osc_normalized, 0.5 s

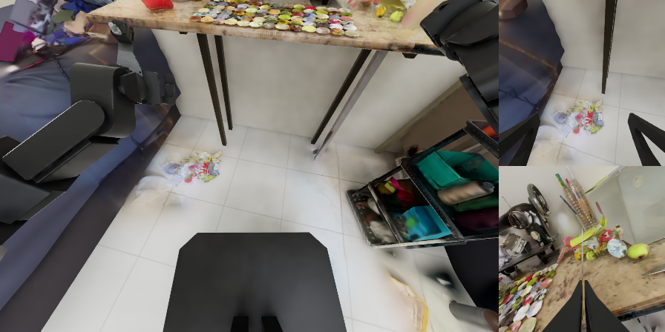R 649 -370 61, 98 -20 -1, -18 -87 -45, 2. L 611 280 -84, 84 11 -53, 4 -99 -14, 99. Base. Camera 221 23 157, 51 -1 -86, -1 -100 1

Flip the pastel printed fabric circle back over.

[0.011, -0.002, 0.029, -0.545, 0.120, 0.001, 0.96, 0.000, 0.000, 0.000, 0.000, 0.000, 0.000, -0.99, 0.000, 0.000, 0.000]
